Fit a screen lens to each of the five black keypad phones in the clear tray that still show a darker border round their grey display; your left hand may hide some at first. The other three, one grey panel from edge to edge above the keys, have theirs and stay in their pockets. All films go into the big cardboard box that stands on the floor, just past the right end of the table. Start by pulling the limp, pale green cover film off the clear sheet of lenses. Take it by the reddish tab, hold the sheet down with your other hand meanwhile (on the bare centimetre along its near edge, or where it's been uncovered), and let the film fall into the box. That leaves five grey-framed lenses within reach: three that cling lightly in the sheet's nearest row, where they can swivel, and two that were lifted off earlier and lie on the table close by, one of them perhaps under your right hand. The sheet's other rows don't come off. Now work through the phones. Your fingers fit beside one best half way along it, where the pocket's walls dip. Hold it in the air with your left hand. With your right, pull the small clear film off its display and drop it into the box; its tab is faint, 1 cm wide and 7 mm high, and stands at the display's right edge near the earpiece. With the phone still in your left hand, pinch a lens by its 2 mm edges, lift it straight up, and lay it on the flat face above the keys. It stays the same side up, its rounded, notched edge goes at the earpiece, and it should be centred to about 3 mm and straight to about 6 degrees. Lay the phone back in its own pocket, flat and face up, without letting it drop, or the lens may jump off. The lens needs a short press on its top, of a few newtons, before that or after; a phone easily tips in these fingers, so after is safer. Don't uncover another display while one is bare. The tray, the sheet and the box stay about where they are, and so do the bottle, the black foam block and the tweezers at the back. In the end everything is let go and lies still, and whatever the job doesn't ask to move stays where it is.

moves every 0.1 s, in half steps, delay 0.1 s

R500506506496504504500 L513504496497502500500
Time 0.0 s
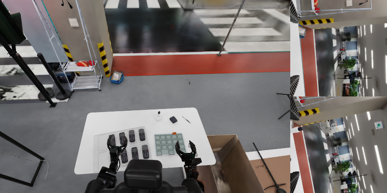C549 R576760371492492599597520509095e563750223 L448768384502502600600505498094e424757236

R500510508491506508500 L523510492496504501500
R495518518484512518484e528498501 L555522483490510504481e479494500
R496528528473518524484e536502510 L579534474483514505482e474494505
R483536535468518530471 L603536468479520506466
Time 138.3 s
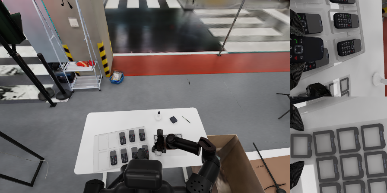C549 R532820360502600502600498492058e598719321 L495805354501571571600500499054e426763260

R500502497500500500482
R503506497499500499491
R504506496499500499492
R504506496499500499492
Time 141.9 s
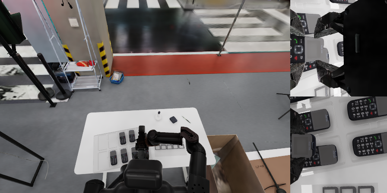C549 R496803360500600504600500500048e574710336 L495805354501571571600500499054e426763260

R499504499
Re496492504
Re496492504
hold
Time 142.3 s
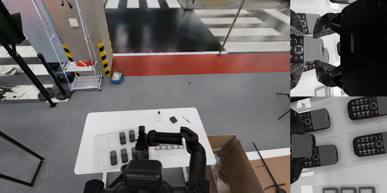C549 R496803360500600504600500500048e574710336 L495805354501571571600500499054e426763260

hold
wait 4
R501502501
hold
R501502501500500500514
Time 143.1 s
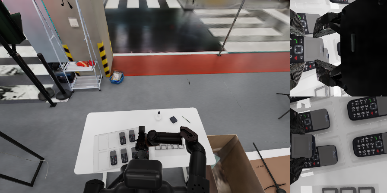C549 R496804360500600504600500500048e573710336 L495805354501571571600500499054e426763260

R500500500500500500514
R500500500500500500511
R501500501500500500505
hold
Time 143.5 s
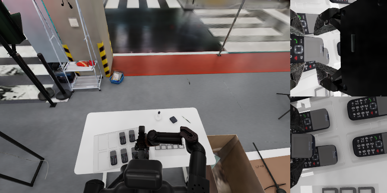C549 R496804360500600504600500500060e573710336 L495805354501571571600500499054e426763260

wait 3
R500492500
R500484503
R504472504
R510464507
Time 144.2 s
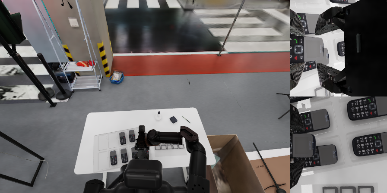C549 R496801360500600503600500500060e575708336 L495805354501571571600500499054e426763260

R541472509e537472496 L490500507
R569482510e557472488 L480500510
R601490513 L455500525500496500490
R610490513 L436498534501492499490
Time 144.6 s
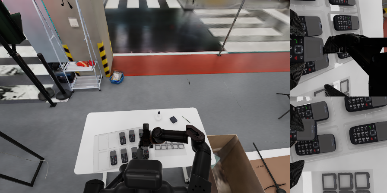C549 R509796362500600503600500500060e585703334 L491805356501571570600499500054e423762261

R606490512 L413498547503490500490
R593490510 L406498548501490501490
R556494505 L400498551501488501490
R528496504 L403498554501488501490e470488506
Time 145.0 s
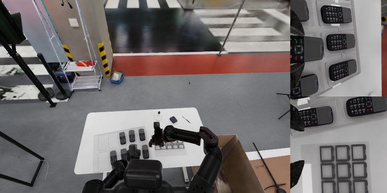C549 R527795364500600504600500499060e597700328 L474805365496571570600499507054e416759262

R507498499 L399500555501488501490e473488506
L399500552500490500490
L396500549501488501490
L397498551501488501490
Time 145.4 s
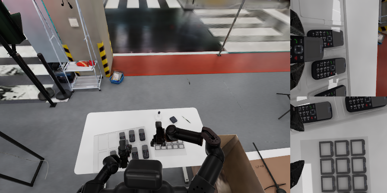C549 R528795364500600503600500500060e598699327 L453806375490571570599499514054e409756264

L402500550500490500490
L397498554501488501490
L404500550500488503490
L413500544501490501490
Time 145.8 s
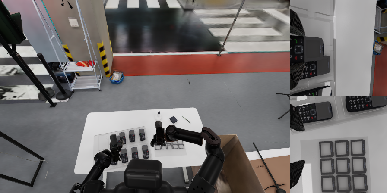C549 R528795364500600504600500500060e599699327 L434806385485571569598499522054e404754267

L436508534501494501490
L454520523500494500490
L478532512
L488538505
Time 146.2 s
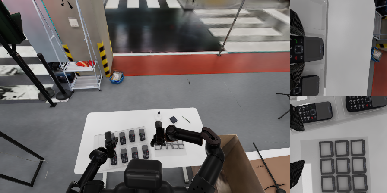C549 R528795364500600504600500500060e599699327 L424810390482570569597500526054e402752270

L503538500
L504532499
L504520499
L501512499
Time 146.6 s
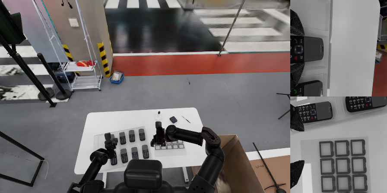C549 R528795364500600504600500500060e599699327 L424816390482571569597500526054e404753270

L503506500500500500514
L503504500500500500511
L504502499500500500508
hold
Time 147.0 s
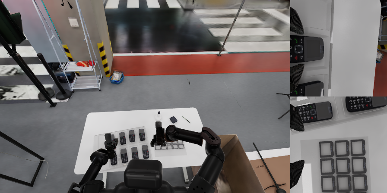C549 R528795364500600504600500500060e599699327 L424816390482570569597500526062e404753270

hold
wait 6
L501496499
L500488500
L497474500
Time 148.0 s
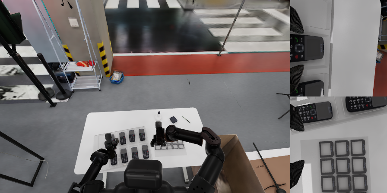C549 R528795364500600504600500500060e599699327 L425816390482571568597499525063e404753270

L494460503
L491464508501500501485
L489474515501500501485
L485488525501500501467
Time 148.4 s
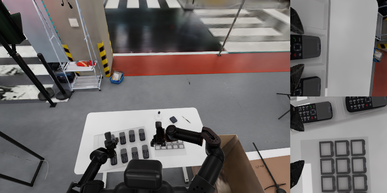C549 R528795364500600504600500500060e599699327 L425810390483571568597499525053e403753271

L483498532501500501473
L483502523501500501476
L492502515500500500487
L494504508500498500493
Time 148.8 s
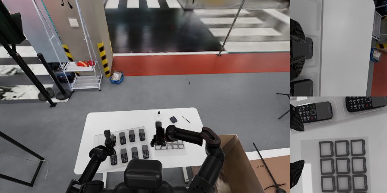C549 R528795364500600504600500500060e599699327 L423811395483571569597500525023e403752273

L497506506
L497510503
L494512503
L494510503
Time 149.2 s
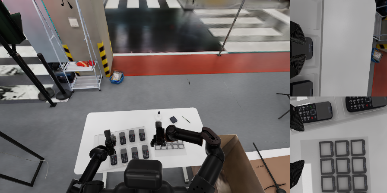C549 R528795364500600504600500500060e599699327 L423813395482571569597499525021e404753274

L496508501
L497506500
L497506497
L497506497
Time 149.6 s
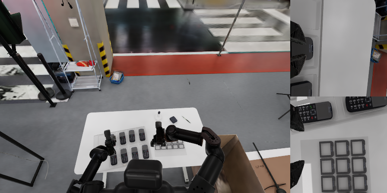C549 R528795364500600504600500500060e599699327 L423813396482570569597499526021e404753274

L497506497
L497506497
L497506497
L497506497
L497506497
L497506497
L497506497
L497506497
L497506497
L497506497
L499502499
L500500500
L500490500
L501482501
L506474489500502500521
L509468478500500500521
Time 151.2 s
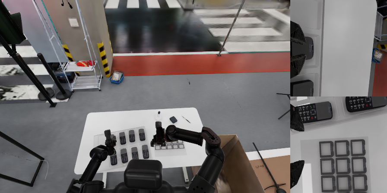C549 R528795364500600504600500500060e599699327 L424811394483571568597499525025e404753273

L522470442497498500538
L535472414493500498528
L544474397492502497540
L543470396493500498529
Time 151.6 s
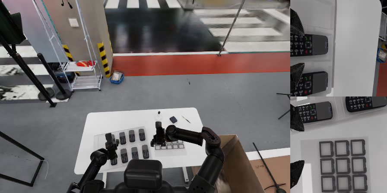C549 R528795364500600504600500500060e599699327 L431806378483575564597499526065e402752264

L546472393493500498519
L546472393493500498508
L547472392492500497500
L548470393493498495500e520496427
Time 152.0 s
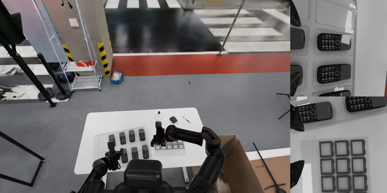C549 R528795364500600504600500500060e599699327 L440802356484579559596500526085e403752251

L542474410494498497500e524498435
L536480421494500497500
L520486454
L509492481
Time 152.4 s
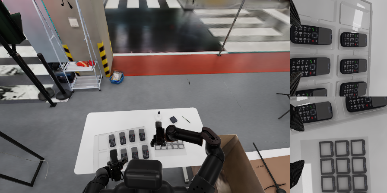C549 R528795364500600504600500500060e599699327 L447798340485582555596500527085e406751240

L499492499
L499494501e511506498
L498494504e511506498
L498494504
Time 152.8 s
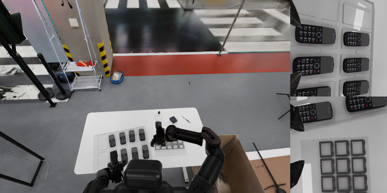C549 R528795364500600504600500500060e599699327 L448798339485582555596499527085e407751239

L498494504
L498494504
L497496503
L497496503
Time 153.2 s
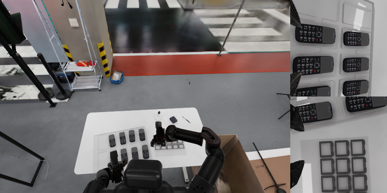C549 R528795364500600504600500500060e599699327 L447798339485582555596499527085e407751238

hold
hold
hold
hold
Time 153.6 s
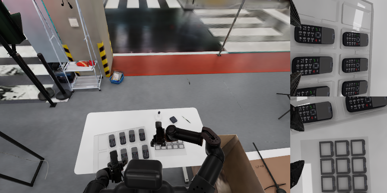C549 R528795364500600504600500500060e599699327 L447797339485582556596499527085e407751238

hold
hold
hold
hold
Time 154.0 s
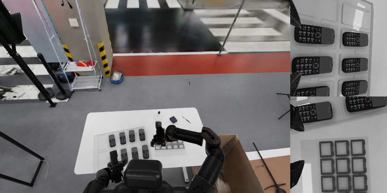C549 R528795364500600504600500500060e599699327 L447797339485582556596499527085e407751238

hold
hold
hold
hold
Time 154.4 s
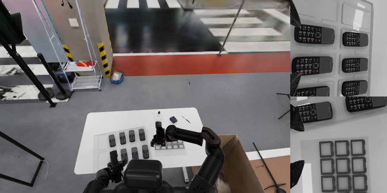C549 R528795364500600504600500500060e599699327 L447797339485582556596499527085e407751238

done
